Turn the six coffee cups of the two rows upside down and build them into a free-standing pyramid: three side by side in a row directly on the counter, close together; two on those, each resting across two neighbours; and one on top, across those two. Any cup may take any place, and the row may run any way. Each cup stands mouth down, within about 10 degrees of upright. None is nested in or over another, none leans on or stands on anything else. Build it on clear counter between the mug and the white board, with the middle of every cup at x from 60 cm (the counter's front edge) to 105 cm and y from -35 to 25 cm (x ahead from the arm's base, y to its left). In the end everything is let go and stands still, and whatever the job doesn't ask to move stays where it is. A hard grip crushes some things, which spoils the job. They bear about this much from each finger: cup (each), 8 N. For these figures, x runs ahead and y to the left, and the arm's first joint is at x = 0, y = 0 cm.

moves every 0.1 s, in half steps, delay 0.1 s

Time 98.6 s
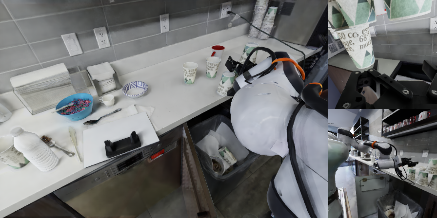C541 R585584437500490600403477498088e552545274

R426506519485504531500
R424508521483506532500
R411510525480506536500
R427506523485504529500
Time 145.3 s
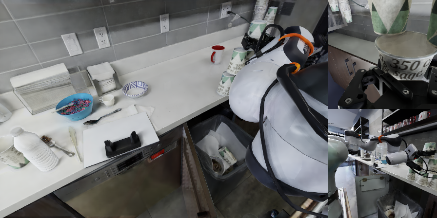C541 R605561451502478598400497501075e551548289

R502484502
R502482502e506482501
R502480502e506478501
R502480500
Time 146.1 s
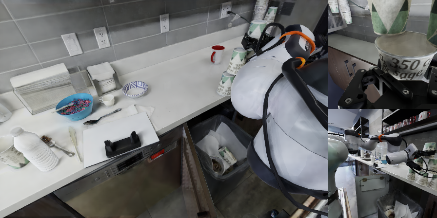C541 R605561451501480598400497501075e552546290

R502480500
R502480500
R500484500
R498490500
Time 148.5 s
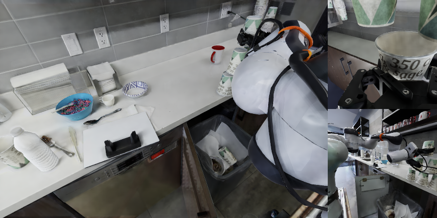C541 R600557454500477597400498499075e553544290

R509514511498504502500
R509514511
R509512511
R507508509
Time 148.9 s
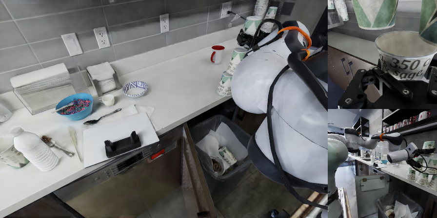C541 R600558455501478597400497500075e553544291

R504504504
hold
hold
hold
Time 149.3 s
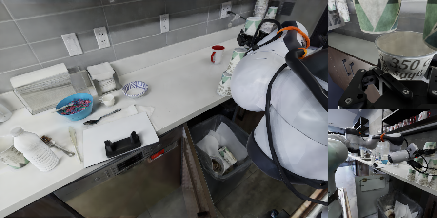C541 R601559456502478598400497501075e553544292

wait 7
R498500496
R499502494
R499506492
R499508492
R499508492
R501506490
R501504490
R503504490e501494494
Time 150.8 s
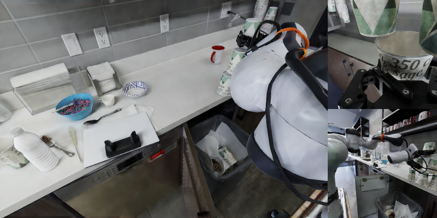C541 R600560456502478598400497501075e553544292

R503502492e501494494
R503502492
R503500492
R503500492
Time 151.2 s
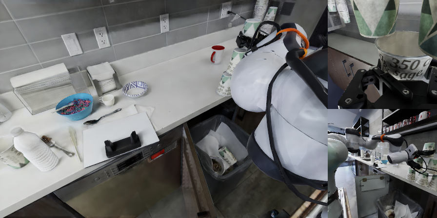C541 R600561455502479598400497501075e553544292

R503498494
R500498496
R498496498
R498496498
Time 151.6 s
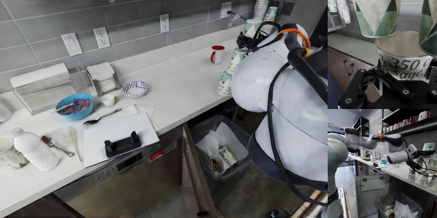C541 R601561455502479598400497502075e553544292

hold
hold
hold
hold
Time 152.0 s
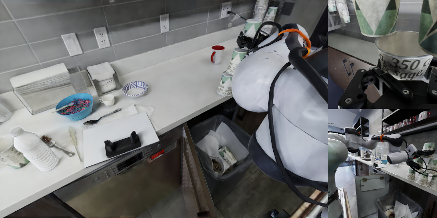C541 R601561454502478598400497501075e553544291

R500500502500500500513
R500500502500500500513
R500500502500500500511
hold
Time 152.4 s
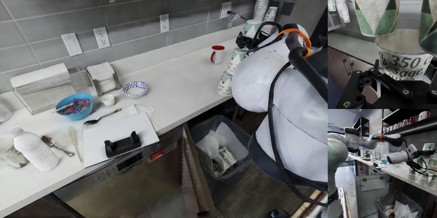C541 R601561454502478598400497501087e553544291

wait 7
R500498484
R499496466
R500492438
R499488411
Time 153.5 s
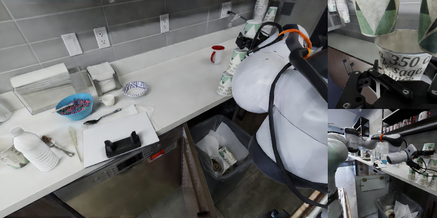C541 R601561453502478598400497501088e553543290

R500486422
R500484418
R504482420
R507478424e510482423
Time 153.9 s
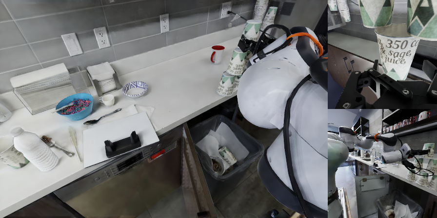C541 R600560443501478598400497501088e552543279

R507478430e511482427
R505480446
R505482454
R506482462
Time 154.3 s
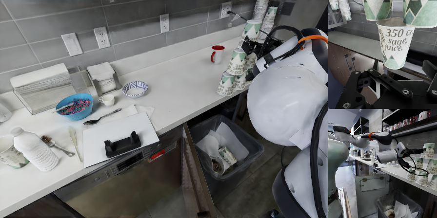C541 R600559434501478598400497501088e553541271

R505480466
R505480470e513480467
R505480472e513478467
R505480472
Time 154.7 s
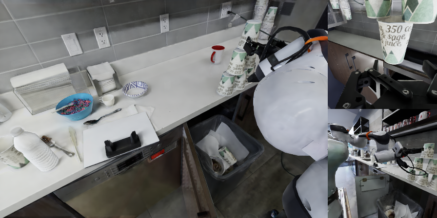C541 R600558430501478598400498500088e554540266

R505480472
R504480476
R504482482
R503484488
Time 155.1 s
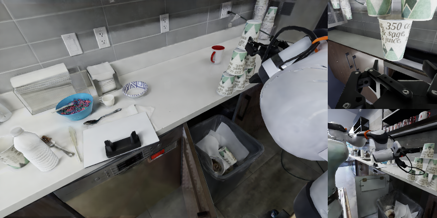C541 R600557427501478598400497501088e555539263

R503484492e507488489
R503484494e507488491
R503486494
R500492496
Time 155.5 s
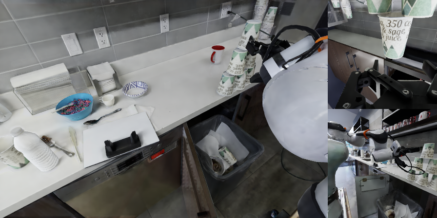C541 R600556426501478597400497501088e556538262

R500498498
R498500500
hold
hold
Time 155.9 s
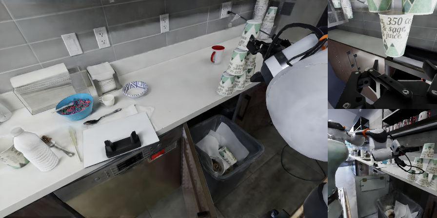C541 R600555426502478597400496501088e556537262

hold
hold
hold
hold
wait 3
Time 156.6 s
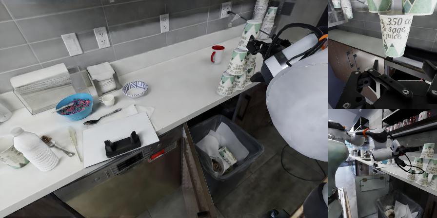C541 R600555426502478598400497501088e556537262

hold
hold
hold
hold
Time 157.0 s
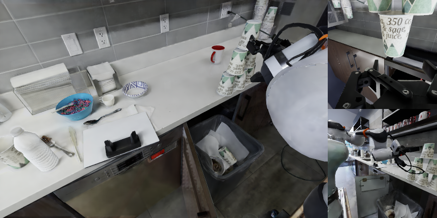C541 R600555426502478598400497501088e556537262

done
